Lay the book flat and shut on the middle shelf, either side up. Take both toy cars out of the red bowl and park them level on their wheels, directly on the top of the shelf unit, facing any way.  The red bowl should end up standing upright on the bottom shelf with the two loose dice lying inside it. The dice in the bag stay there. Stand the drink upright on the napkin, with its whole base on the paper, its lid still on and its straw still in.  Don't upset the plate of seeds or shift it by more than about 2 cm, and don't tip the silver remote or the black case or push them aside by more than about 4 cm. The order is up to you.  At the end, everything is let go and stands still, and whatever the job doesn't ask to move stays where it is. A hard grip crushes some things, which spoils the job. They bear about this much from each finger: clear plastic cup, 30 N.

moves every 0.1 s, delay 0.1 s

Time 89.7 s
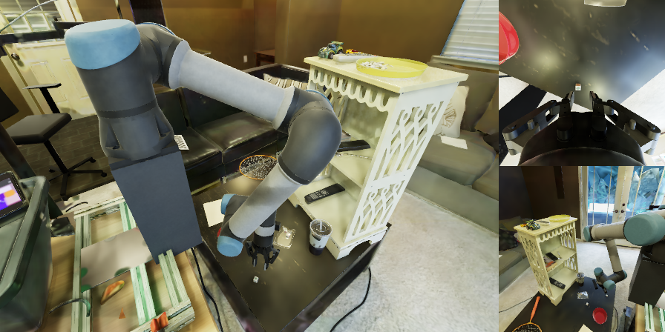C536 R506708368491596473593498464034

R490508499
R490506500
R491505500
R493504500
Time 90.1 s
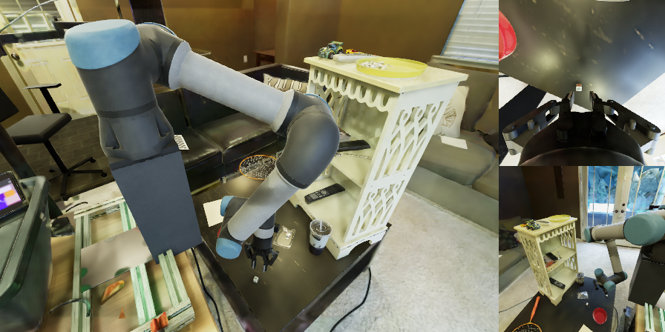C536 R505710367491596473593499464034

R495502500
hold
hold
R502499500
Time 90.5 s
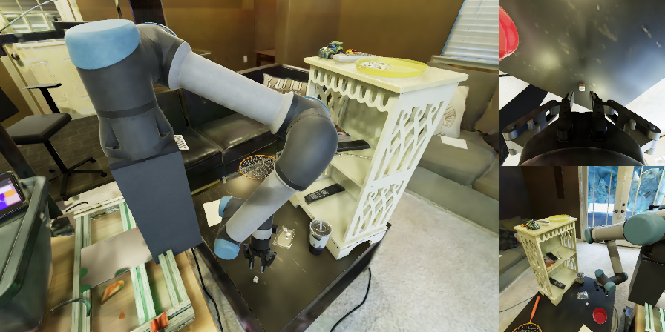C536 R503711367490596473593500464034

R502499500
R502499500
R502499500
R502499500
R502499500
R502499500
R502499500
R502499500
R502499500
R502499500
R502499500
R502499500
R502499500
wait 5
R500506499500502500500
R499512497500504500500
R499520495500505500500
R496528494500507501500
